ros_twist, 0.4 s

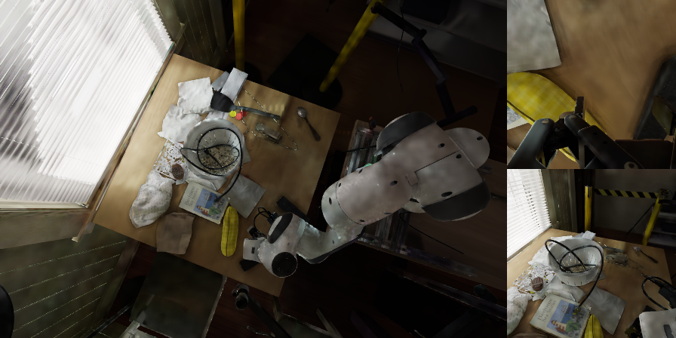R 385 375 104, 19 -2 -98, -85 50 -18, 69. Camera 453 272 1101, 4 -16 -99, -95 -31 1

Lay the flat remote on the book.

twist: {linear: {x: -0.045, y: 0.122, z: -0.023}, angular: {x: 0.19, y: 0.08, z: -0.28}}
gripper: {position: 0.070}
